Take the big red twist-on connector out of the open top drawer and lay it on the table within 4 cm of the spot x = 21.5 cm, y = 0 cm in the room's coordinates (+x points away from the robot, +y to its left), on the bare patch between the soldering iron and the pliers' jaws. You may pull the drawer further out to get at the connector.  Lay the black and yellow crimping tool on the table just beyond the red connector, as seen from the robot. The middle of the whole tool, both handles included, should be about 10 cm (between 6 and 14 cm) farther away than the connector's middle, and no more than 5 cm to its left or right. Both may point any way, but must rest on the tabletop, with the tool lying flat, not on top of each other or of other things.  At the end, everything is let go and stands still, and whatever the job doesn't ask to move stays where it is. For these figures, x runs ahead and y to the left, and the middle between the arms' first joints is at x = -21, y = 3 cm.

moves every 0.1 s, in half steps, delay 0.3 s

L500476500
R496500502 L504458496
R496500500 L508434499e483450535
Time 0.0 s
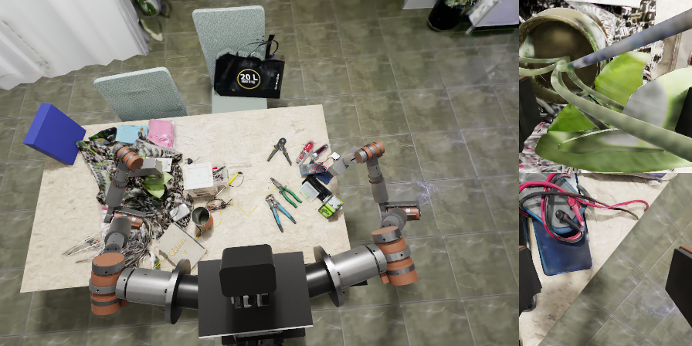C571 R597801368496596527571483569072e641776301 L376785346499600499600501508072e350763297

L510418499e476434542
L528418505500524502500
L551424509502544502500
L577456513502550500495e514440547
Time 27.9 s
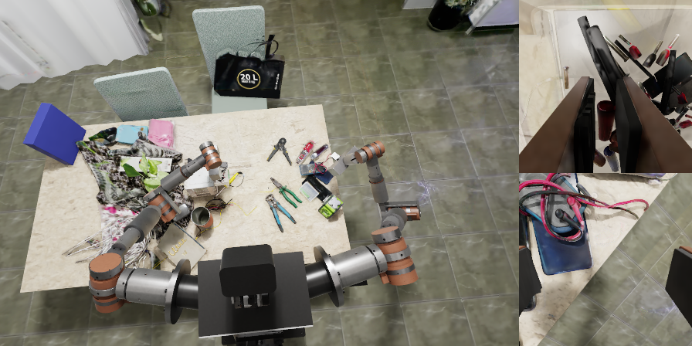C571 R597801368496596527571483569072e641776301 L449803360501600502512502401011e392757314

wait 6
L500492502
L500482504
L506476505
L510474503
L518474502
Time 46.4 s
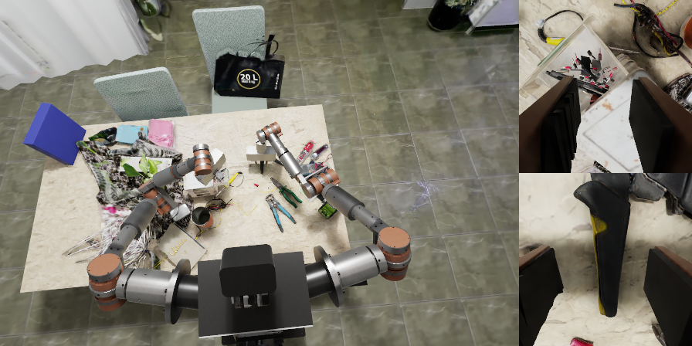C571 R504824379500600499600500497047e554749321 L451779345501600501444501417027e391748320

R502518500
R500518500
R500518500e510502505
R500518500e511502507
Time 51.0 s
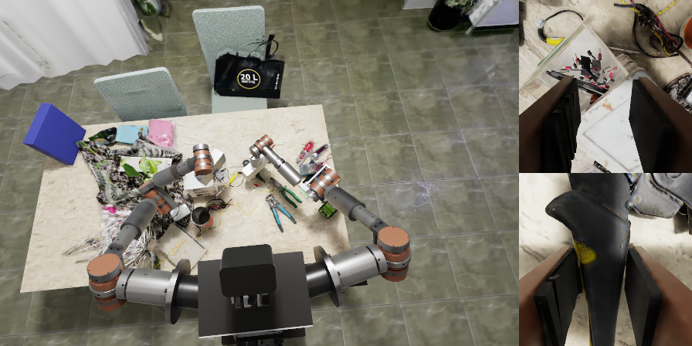C571 R497830364501600499572500569025e559755318 L451779345501600501444501417027e391748320

R500506500
R500506500e505494509
R500500500
R500500500
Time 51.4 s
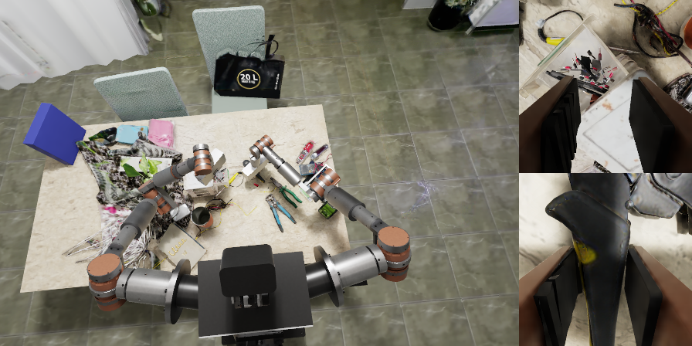C571 R497831365500600499573500569025e559755318 L451779345501600501444501417027e391748320

hold
R500500500
hold
R500500500500500500516
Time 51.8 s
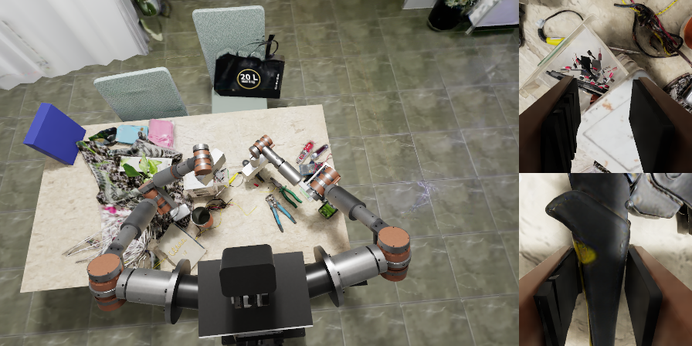C571 R496831365500600499572500569025e559755319 L451779345501600501444501417027e391748320

R500500500500500500516
R500500500500500500505
hold
hold
hold
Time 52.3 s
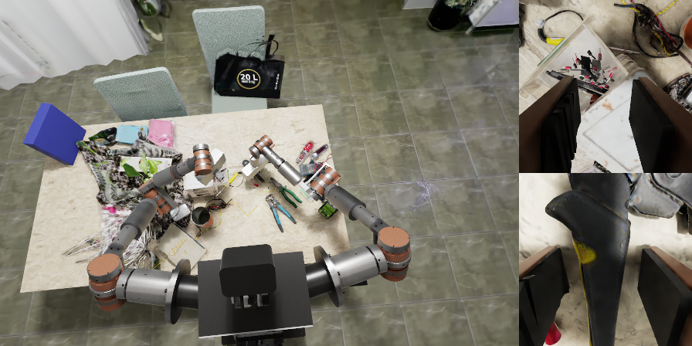C571 R496831365500600499572500569040e559755319 L451779345501600501444501417027e391748320

R500482500
R500462500
R500438502
R500420502
R520404504
R540394504
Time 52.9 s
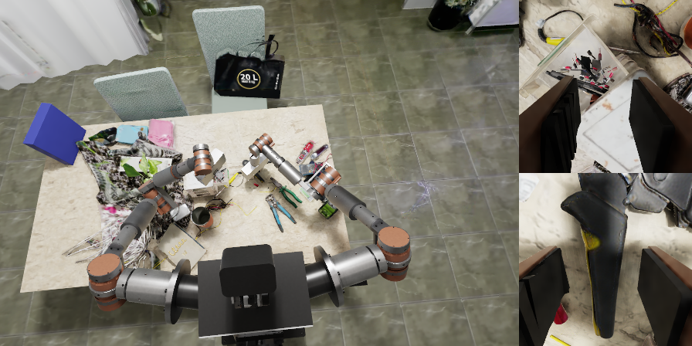C571 R496825364500600499572500569040e560754320 L451779345501600501444501417027e391748320

R574418507
R602444507
R618466505
R624480507
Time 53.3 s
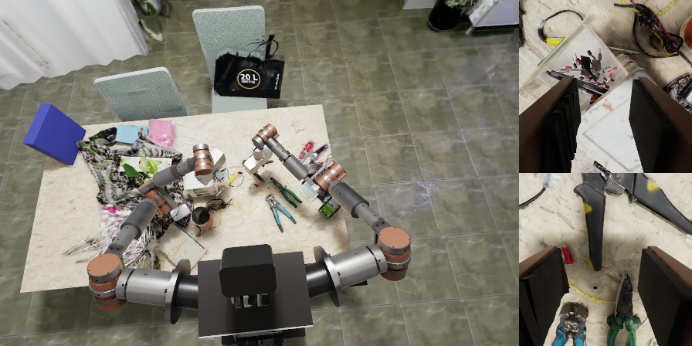C571 R503804364500600499572500569040e566753325 L451779345501600501444501417027e391748320

R612486506
R604486506
R582490504
R564494502
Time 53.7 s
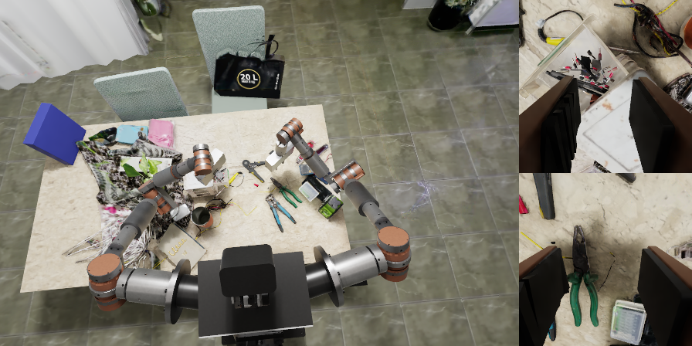C571 R527797365500600500572500569040e585759328 L451779345501600501444501417027e391748320

R532496501e537494507
R510500503e517492508
hold
hold
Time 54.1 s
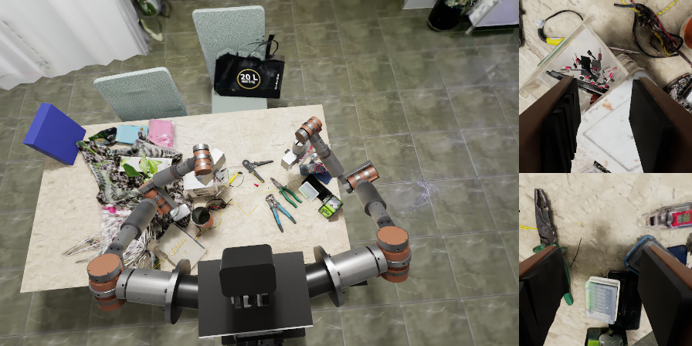C571 R543795365500600500573500569040e598761329 L451779345501600501444501417027e391748320

hold
hold
hold
hold
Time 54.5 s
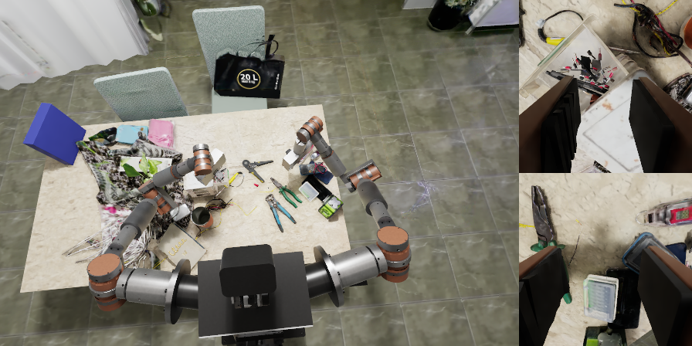C571 R544795365500600500573500569040e600760330 L451779345501600501444501417027e391748320

hold
hold
hold
hold
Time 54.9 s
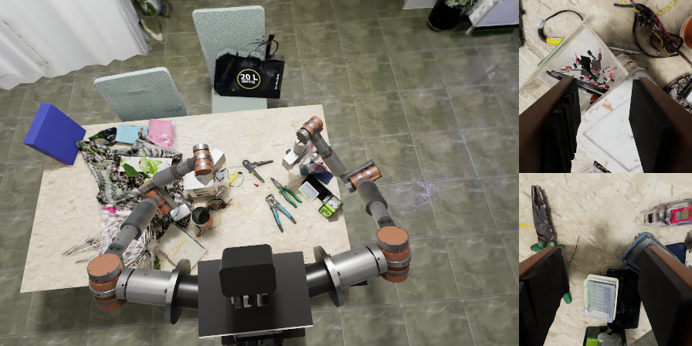C571 R544795365500600500572500569040e600760330 L451779345501600501444501417027e391748320

hold
hold
hold
hold
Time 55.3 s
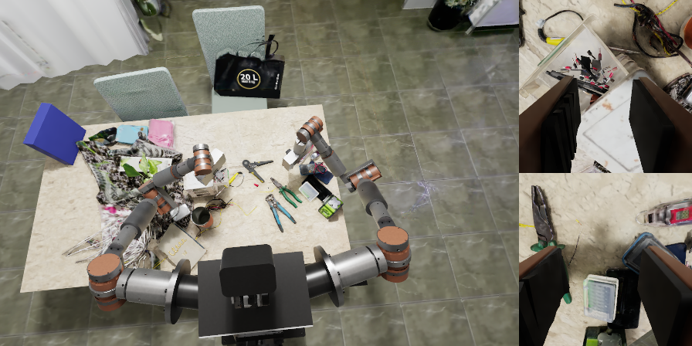C571 R544795365500600500572500569040e600760330 L451779345501600501444501417027e391748320

done
